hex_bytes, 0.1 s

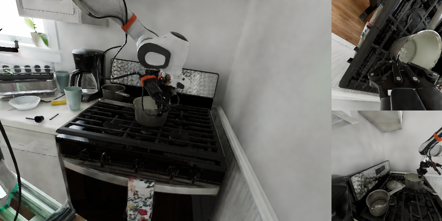R 8 325 679, -12 97 20, -47 -24 85, 9. Camera 462, 5 41 91, 99 -12 0

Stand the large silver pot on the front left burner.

91F8C2836807824775FF1
